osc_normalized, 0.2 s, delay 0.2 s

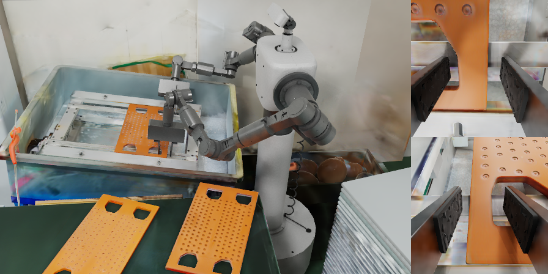R 469 -406 -31, 18 81 -56, 98 -13 13, 37. L 515 -45 -39, 11 -12 -99, -98 12 -13, 48. Camera 504 1620 1180, -9 -82 -56, -99 11 0

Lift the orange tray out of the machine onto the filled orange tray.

[-0.009, -0.001, -0.001, 0.000, 0.003, 0.005, 1.00, -0.001, 0.000, 0.011, 0.000, 0.000, 0.000, 0.32]
